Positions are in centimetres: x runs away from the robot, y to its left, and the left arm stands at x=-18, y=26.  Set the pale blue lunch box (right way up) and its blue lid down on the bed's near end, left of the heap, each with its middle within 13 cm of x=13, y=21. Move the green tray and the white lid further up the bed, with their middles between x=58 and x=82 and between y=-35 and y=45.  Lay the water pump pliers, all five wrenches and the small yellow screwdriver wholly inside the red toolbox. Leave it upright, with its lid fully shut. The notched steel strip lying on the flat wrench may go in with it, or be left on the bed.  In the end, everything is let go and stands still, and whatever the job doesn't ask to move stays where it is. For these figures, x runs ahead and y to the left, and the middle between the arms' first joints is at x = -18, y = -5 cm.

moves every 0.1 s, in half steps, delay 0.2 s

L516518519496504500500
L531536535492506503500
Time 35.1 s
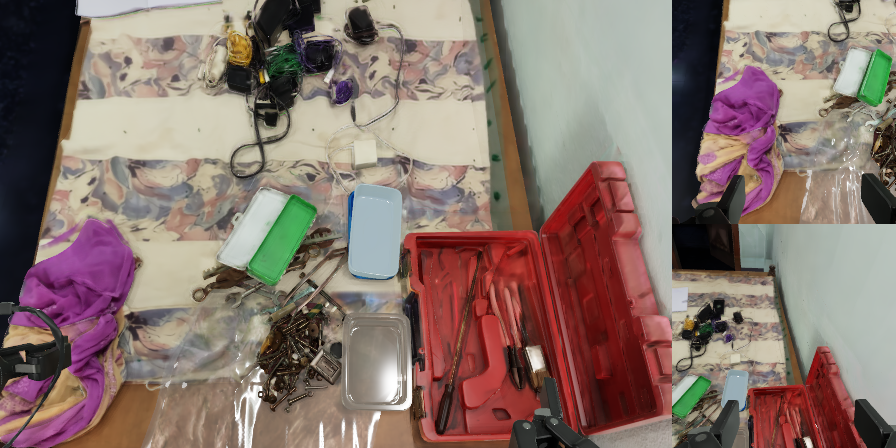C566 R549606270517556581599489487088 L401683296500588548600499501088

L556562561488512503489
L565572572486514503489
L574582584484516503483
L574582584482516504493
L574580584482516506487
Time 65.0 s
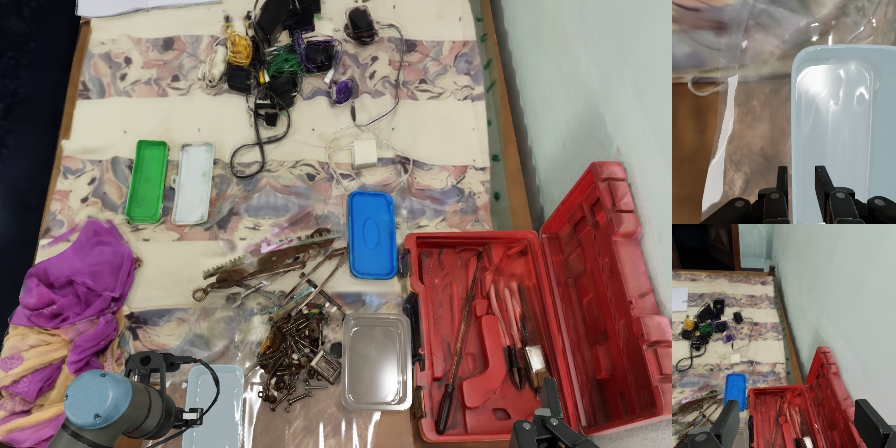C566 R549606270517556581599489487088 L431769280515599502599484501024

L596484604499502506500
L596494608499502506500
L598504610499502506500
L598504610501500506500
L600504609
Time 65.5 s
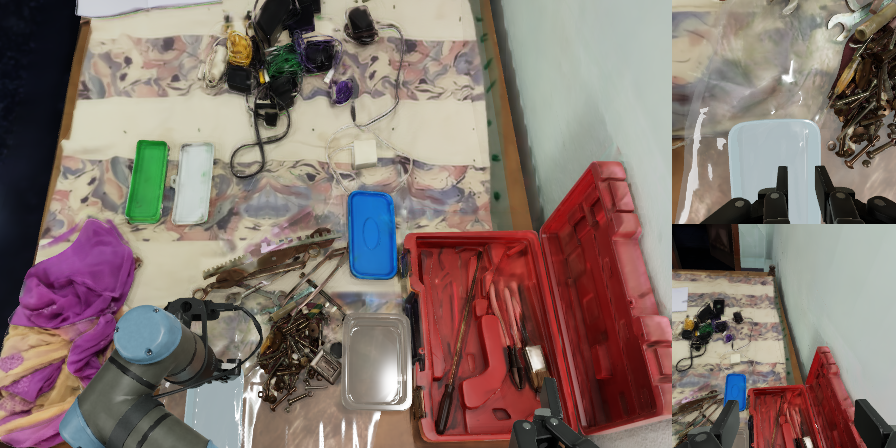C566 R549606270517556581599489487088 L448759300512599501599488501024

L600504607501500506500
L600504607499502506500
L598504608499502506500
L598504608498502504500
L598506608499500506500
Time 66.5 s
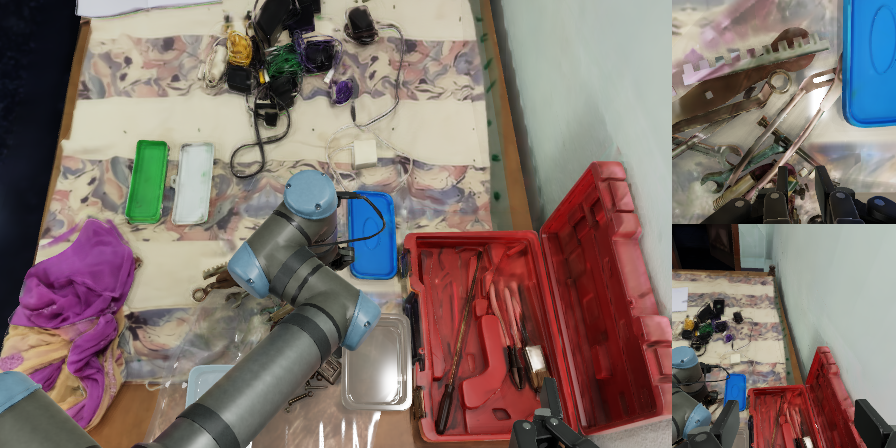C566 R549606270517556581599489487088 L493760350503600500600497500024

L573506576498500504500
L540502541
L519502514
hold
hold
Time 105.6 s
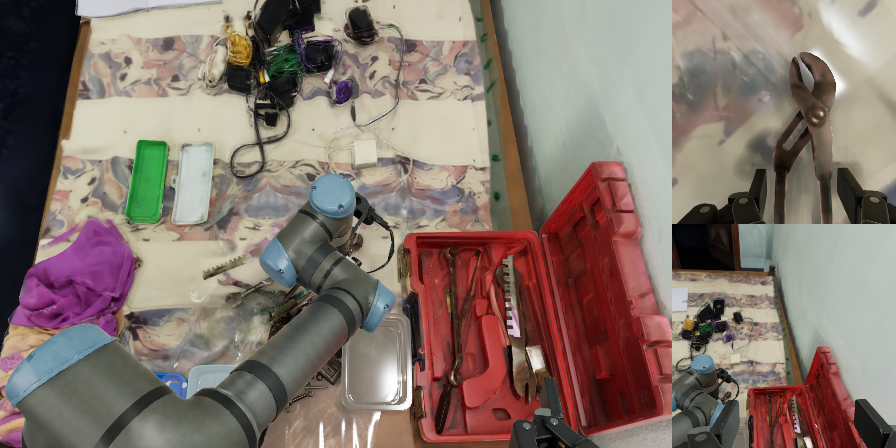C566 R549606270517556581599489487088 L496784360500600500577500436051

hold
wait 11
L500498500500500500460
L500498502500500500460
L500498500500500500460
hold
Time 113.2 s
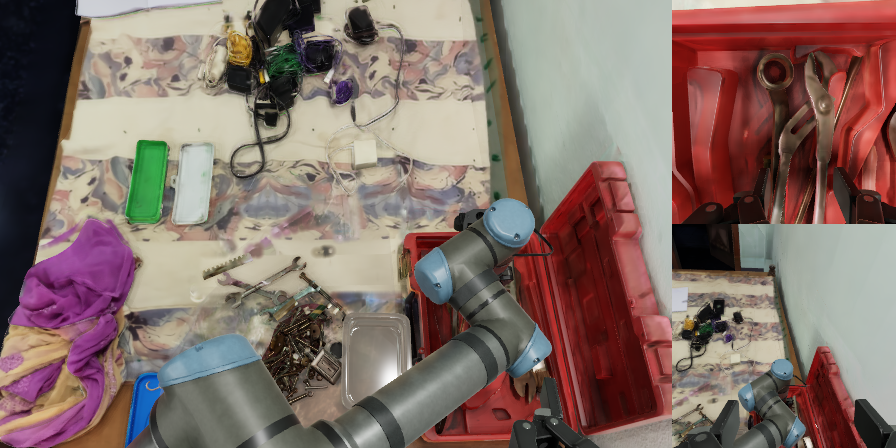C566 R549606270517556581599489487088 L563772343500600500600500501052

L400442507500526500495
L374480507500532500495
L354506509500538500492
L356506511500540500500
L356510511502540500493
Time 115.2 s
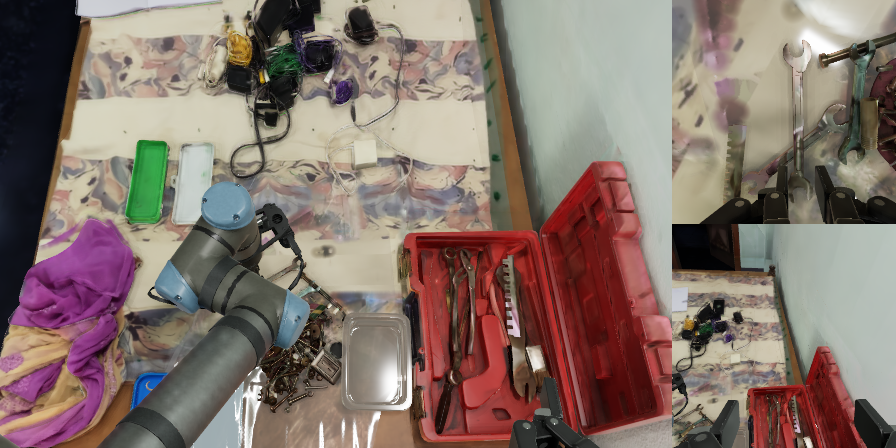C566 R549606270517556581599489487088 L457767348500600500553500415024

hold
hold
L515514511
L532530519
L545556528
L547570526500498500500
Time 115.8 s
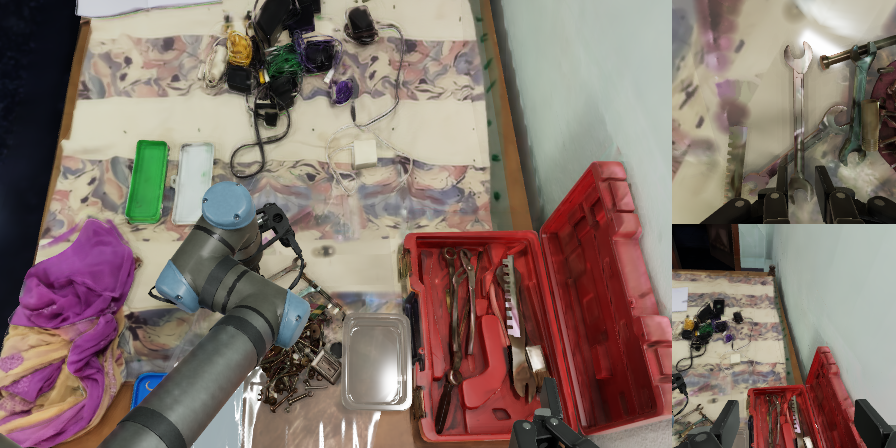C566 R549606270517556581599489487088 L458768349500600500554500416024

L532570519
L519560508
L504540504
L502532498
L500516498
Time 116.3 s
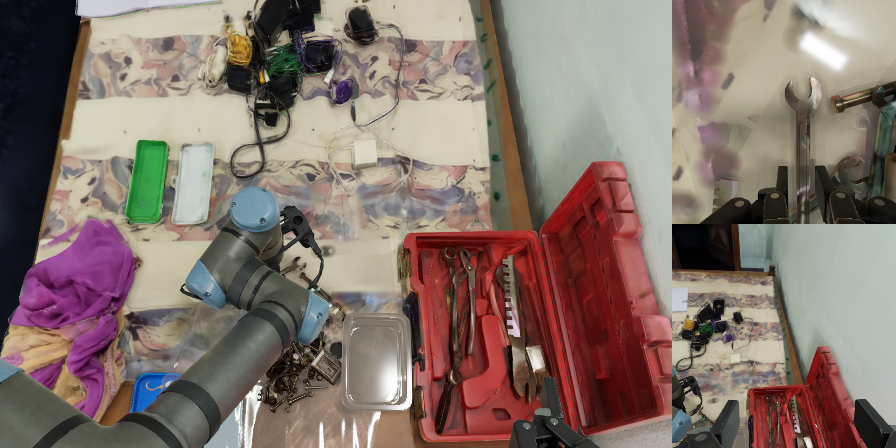C566 R549606270517556581599489487088 L465781353500600501554500416024

L500510498
L502502500498500500476
L500502500498500500476
L500502500500500500478
L500502500500500500489
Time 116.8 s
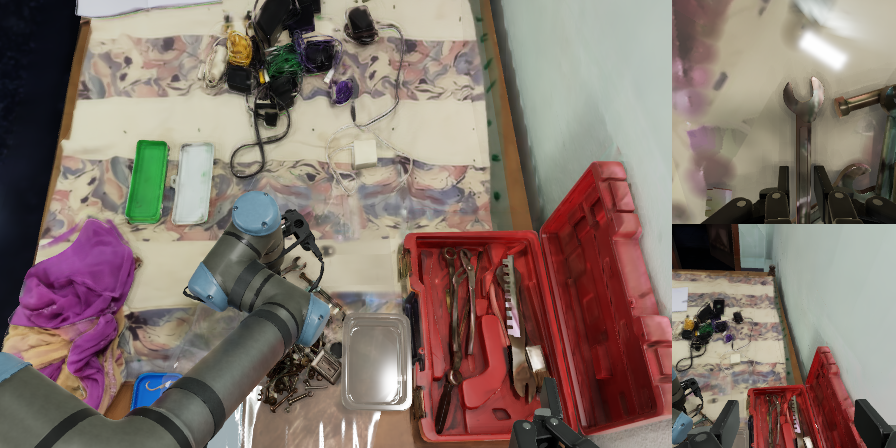C566 R549606270517556581599489487088 L465784353500600500554500416023

L498502500500500502489
L498502498500500502489
hold
L500478498
L500456498
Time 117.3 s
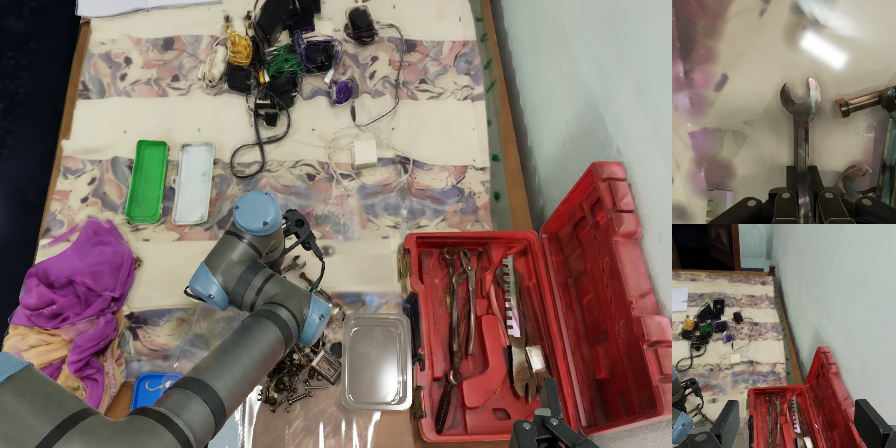C566 R549606270517556581599489487088 L465784353500600501554501416012

L502436500
L502434502
L502456502
L500480502
hold
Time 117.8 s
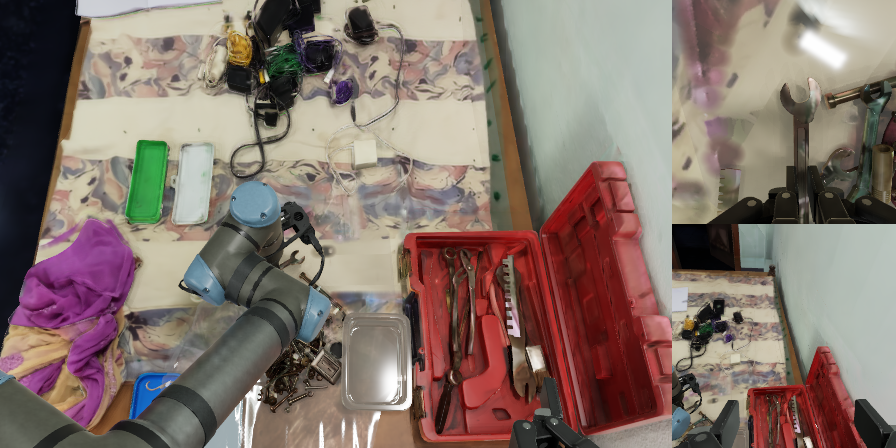C566 R549606270517556581599489487088 L465774353499600500554501416012

hold
L529480491
L556464481
L598442469500498500490
L615434463
L633438458500490498490
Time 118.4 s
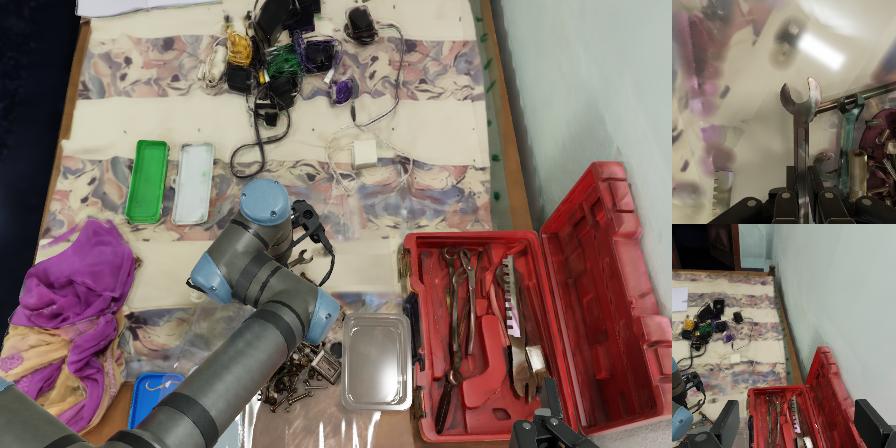C566 R549606270517556581599489487088 L471770351499600500555501416012

L635446456500484498490
L638462453500472500490
L640472453500466500490
L640490453500458500490
L640496453500454500490
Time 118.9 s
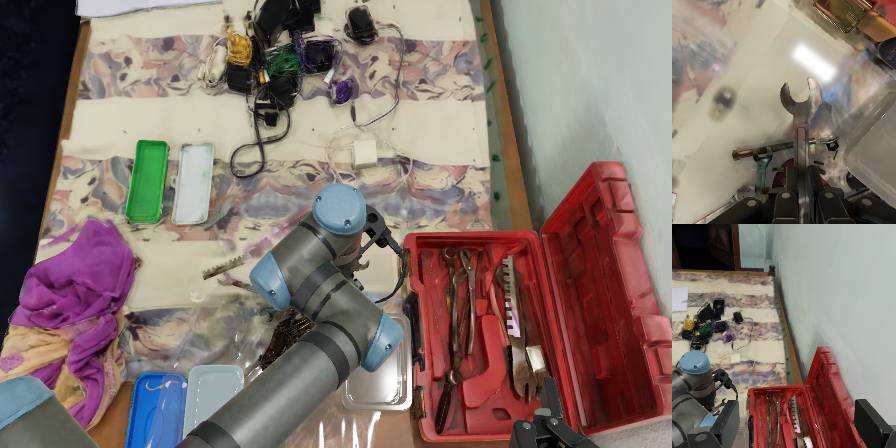C566 R549606270517556581599489487088 L501758341500600500565500424012

L642500453500452500490
L644502451500450500490
L642502451500452500490
L642502451498450500490
L642502451498452500490
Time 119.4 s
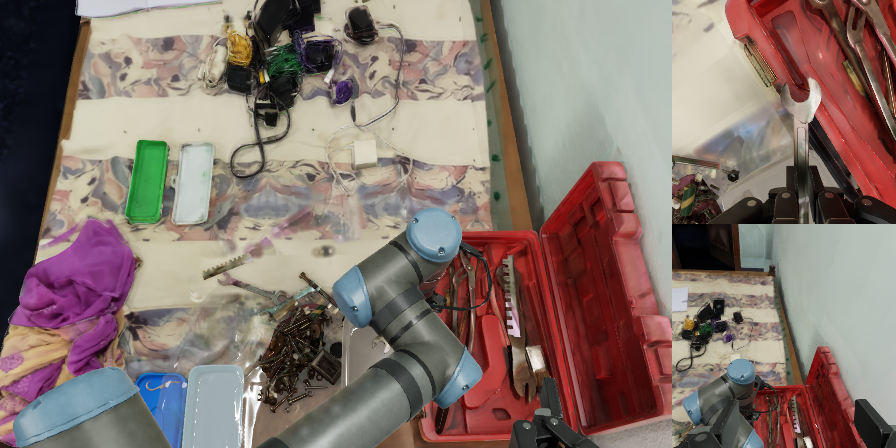C566 R549606270517556581599489487088 L534757330500600501588500453012

L642502451500450500490
L634514454500454500490
L627526458500456500490
L588556470498470500490
L554572481500482500490
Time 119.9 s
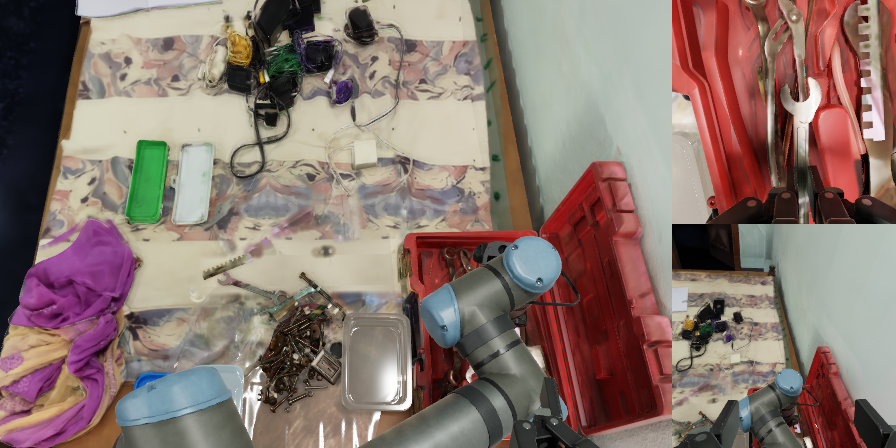C566 R549606270517556581599489487088 L566758319500600500599500490012

L519568492500494500490
L508552495
L500526498500500502514
L500512498500500502509
L500502500500500500509
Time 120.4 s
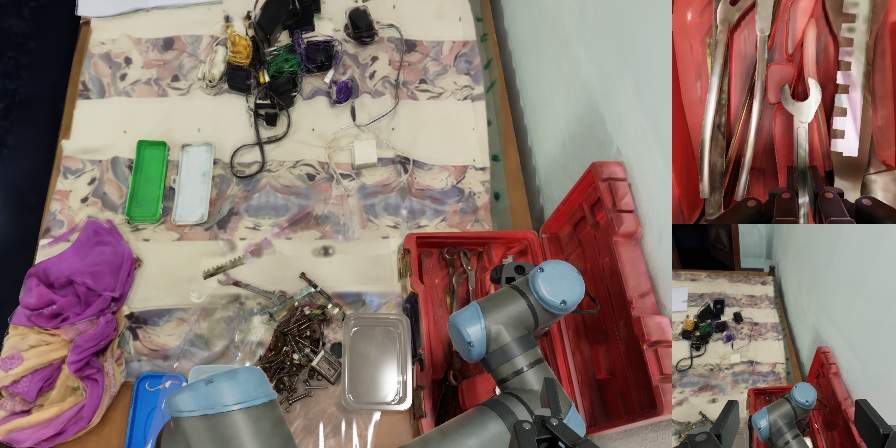C566 R549606270517556581599489487088 L576770316500600500600500501012

hold
hold
hold
hold
L498470500
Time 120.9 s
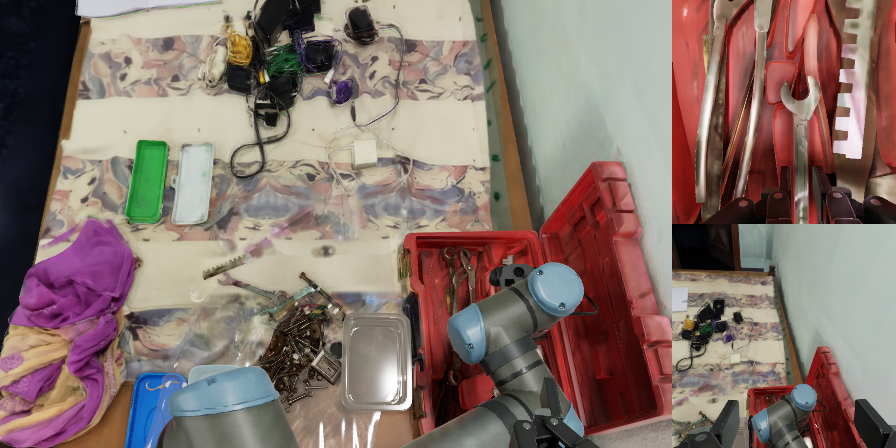C566 R549606270517556581599489487088 L576771316500600500600500501021

L496440500
L467422509500514500500
L437428518500528500500
L396460530500546500500
L377488533500552500500
L363508537500558500500
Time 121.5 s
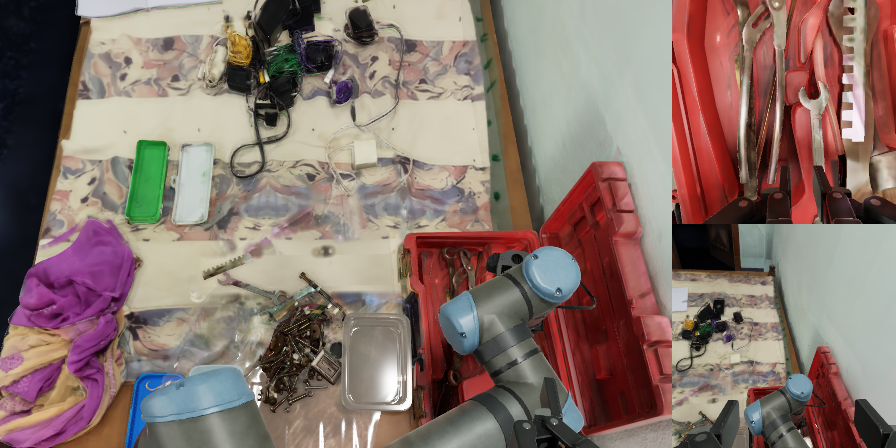C566 R549606270517556581599489487088 L568759318500600500599500490021

L365508536500558500500
L365510536500558500500
L365510538500558500500
L365510536500558500500
L365510536500560500500
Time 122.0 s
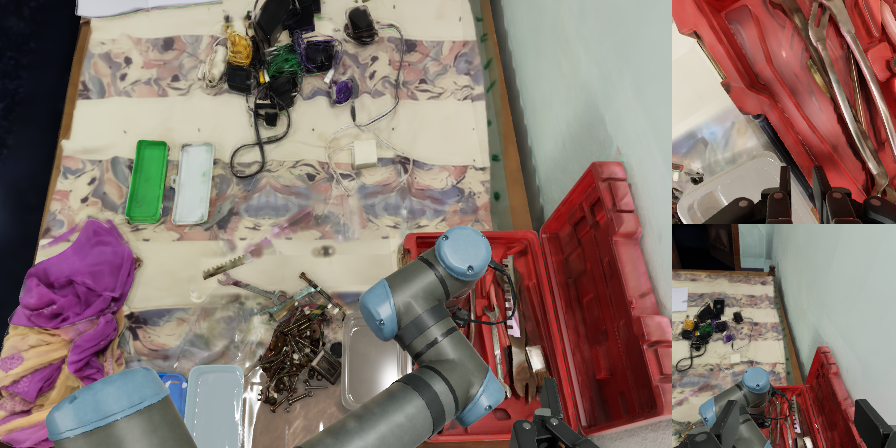C566 R549606270517556581599489487088 L541760325499600500587500451021

L365510536500558500500
L365510536500558500500
L365510536500558500500
L365510536500558500500
L365510536500558500500
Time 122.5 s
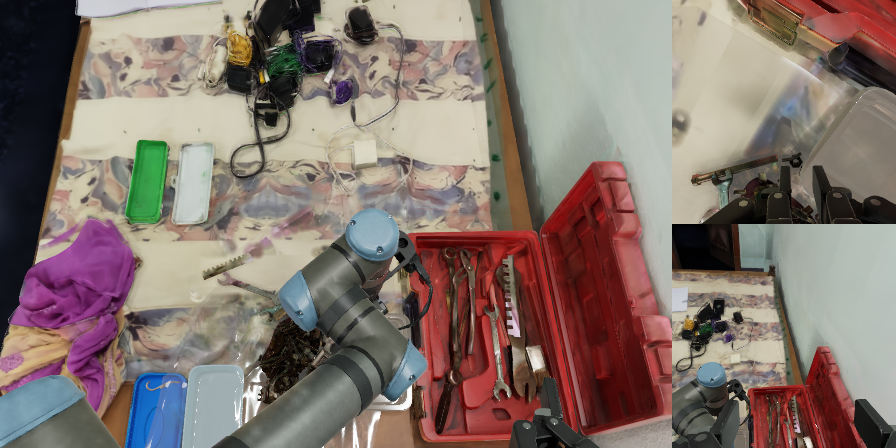C566 R549606270517556581599489487088 L506763335499600500551500414021

L363510537500558500500
L365512536500560500505
L365512536500558498505
L365512536500558498505
L365510534500558500500
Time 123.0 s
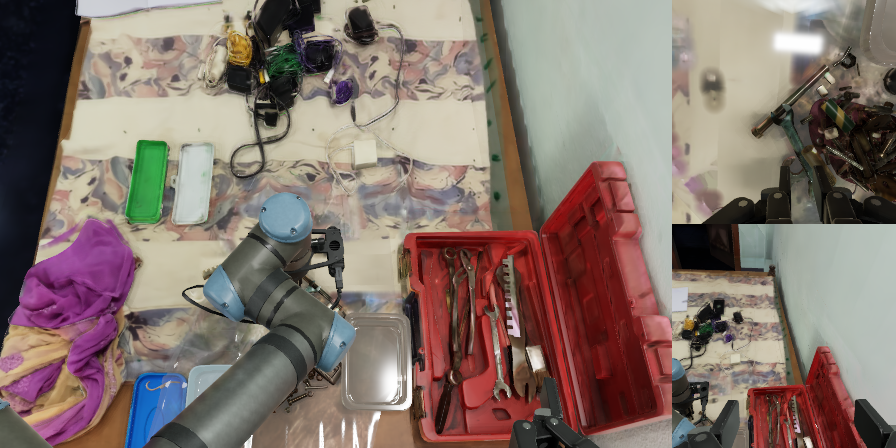C566 R549606270517556581599489487088 L475765343499600500506500400023

L384508531500550500500
L404508525500542500500
L449504513500522500500
L480504504500508500500
hold
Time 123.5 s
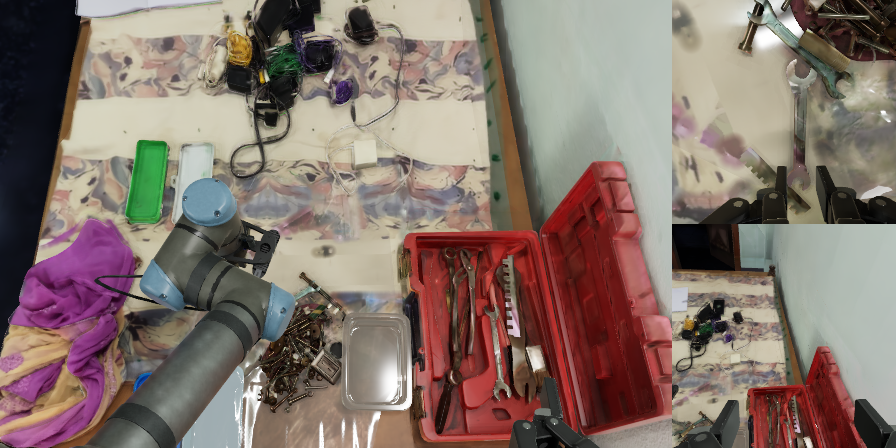C566 R549606270517556581599489487088 L449767350500600500467500405026

hold
hold
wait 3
L515518493
L531534487
L541558482500498500500
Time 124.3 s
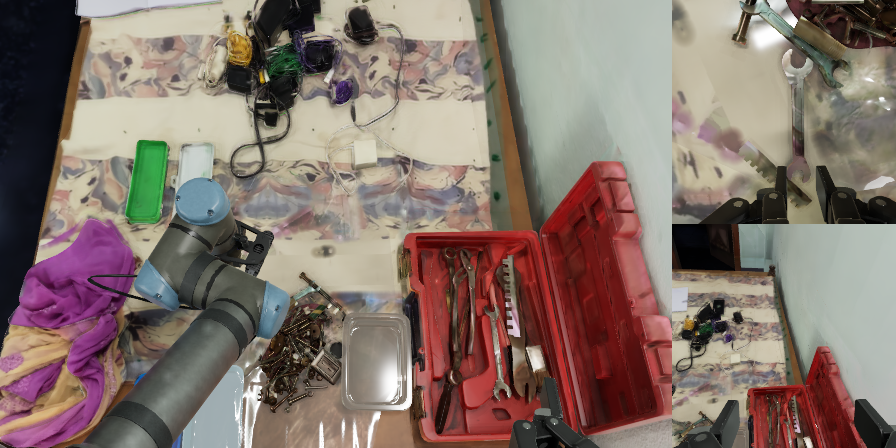C566 R549606270517556581599489487088 L448767351500600500466500406026

L539570484
L525568490
L514556495
L502536498
L502528498
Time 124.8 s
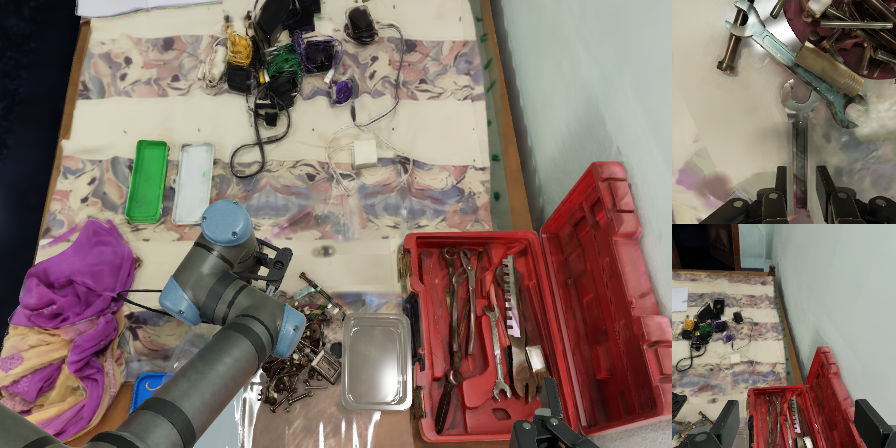C566 R549606270517556581599489487088 L455779348500600500467500406026

L500514500
L500506500
L500500500500500500475
L500500500500500500475
L500500500500500500476
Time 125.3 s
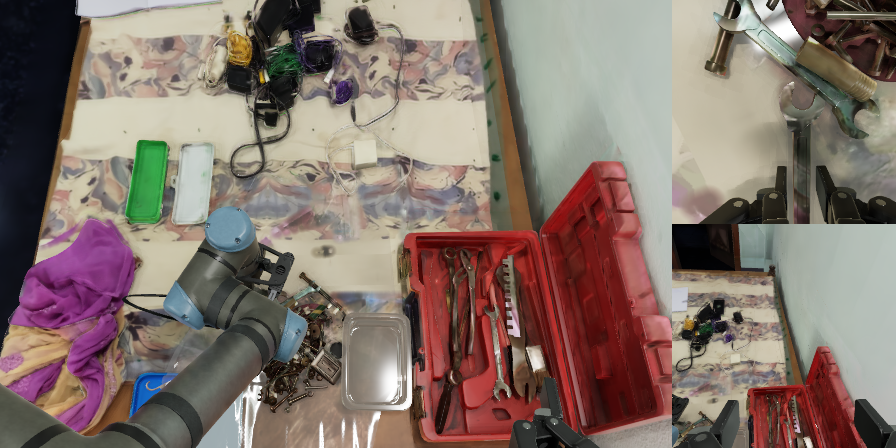C566 R549606270517556581599489487088 L455785347500600500467500406025

L500500500500500500486
L500500500500500500486
L500500500500500500486
L486498505
L473494509
L469472511
L477450510
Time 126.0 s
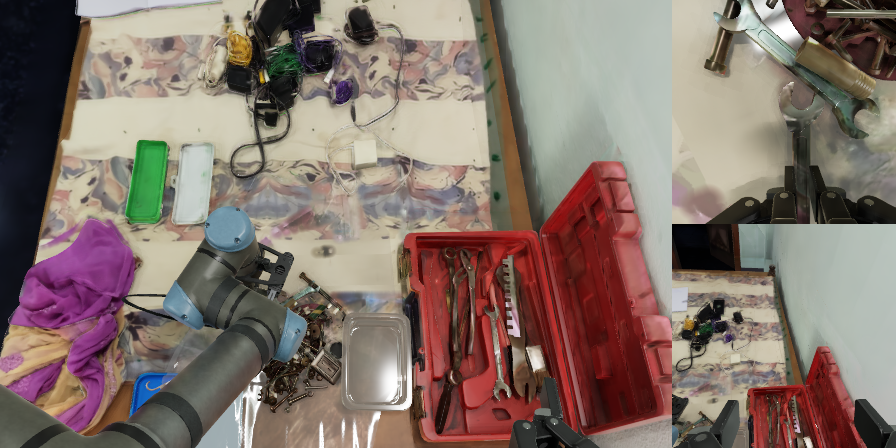C566 R549606270517556581599489487088 L454785348500600500467500406014

L487436509
L488440505
L494462503
L496482502
L498498502
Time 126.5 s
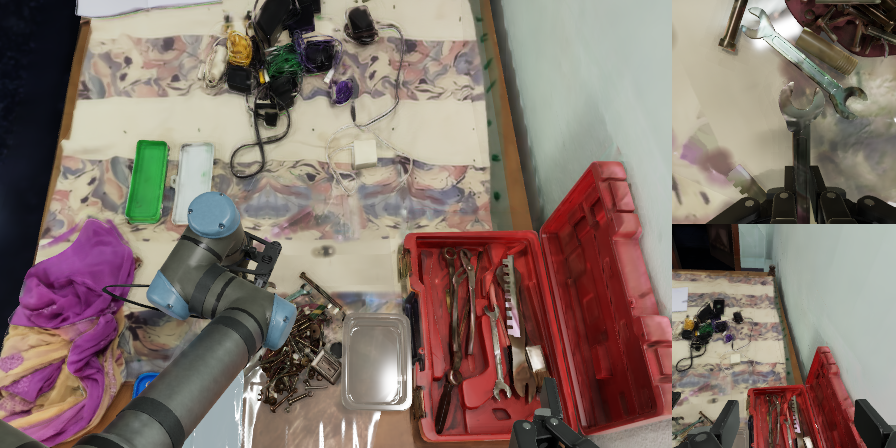C566 R549606270517556581599489487088 L450775349500600500467500406014

L498498502
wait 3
L530484497
L562470492
L603450487
L621444483
L637442481500492502490
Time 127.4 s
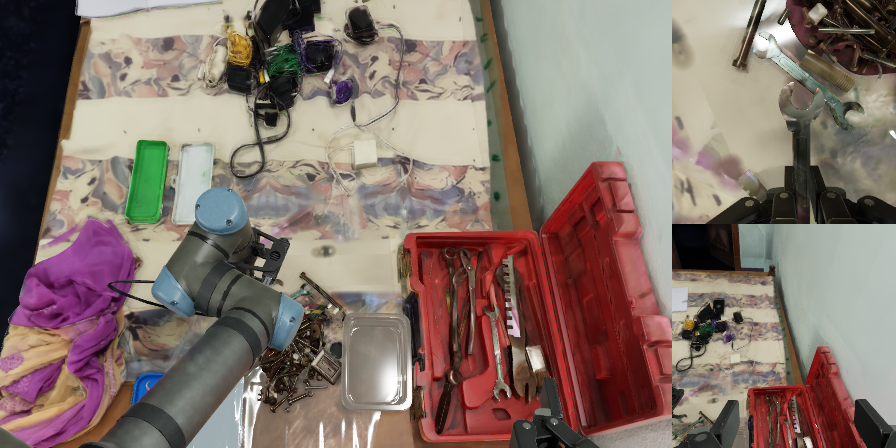C566 R549606270517556581599489487088 L457770348500600500467500406014

L639450479500484502490
L643460479500468500490
L643474479498458500490
L647488479498444500490
L645496479500436500490
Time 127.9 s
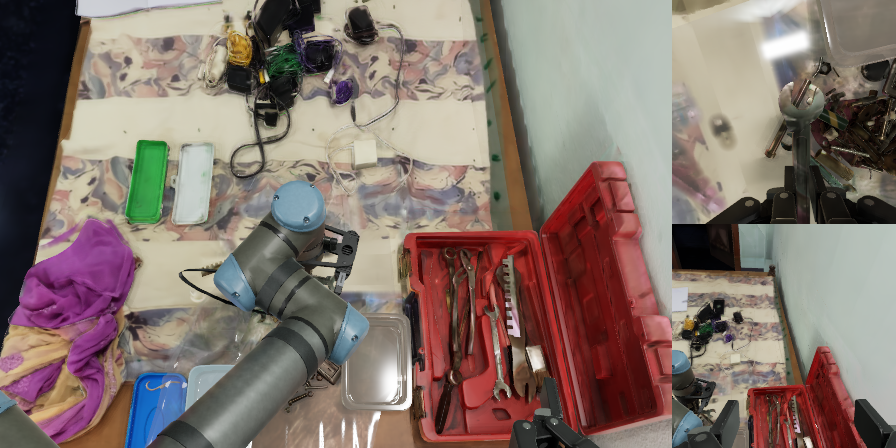C566 R549606270517556581599489487088 L487758344500600500480500402014

L642502477500428500490
L643504479500426500490
L643506479498426502490
L641506479498428502490
L641506477498426500490
